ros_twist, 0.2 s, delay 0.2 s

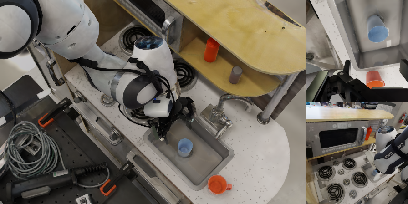R 544 -118 103, -4 -40 -92, 99 -17 3, 78. Camera 229 -361 1155, 29 32 -90, 74 -67 0

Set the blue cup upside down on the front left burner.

twist: {linear: {x: 0.016, y: 0.002, z: -0.043}, angular: {x: -0.04, y: 0.04, z: 0.14}}
gripper: {position: 0.078}
